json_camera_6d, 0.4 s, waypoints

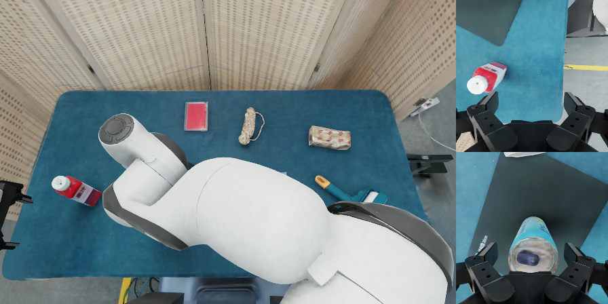R -208 82 761, 0 38 92, -8 92 -38, 85. L -456 155 543, 0 40 92, -2 92 -40, 85. Camera 860, 0 -40 -92
{"right": {"position": [-0.208, 0.082, 0.761], "rotation": [0.997, 0.076, -0.033, -0.083, 0.920, -0.383], "gripper": 0.085}, "left": {"position": [-0.456, 0.155, 0.543], "rotation": [1.000, 0.016, -0.002, -0.016, 0.917, -0.398], "gripper": 0.085}}

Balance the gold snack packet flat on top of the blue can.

{"right": {"position": [-0.170, 0.037, 0.682], "rotation": [0.997, 0.078, -0.029, -0.083, 0.918, -0.387], "gripper": 0.085}, "left": {"position": [-0.456, 0.154, 0.543], "rotation": [1.000, 0.017, -0.002, -0.016, 0.917, -0.397], "gripper": 0.085}}
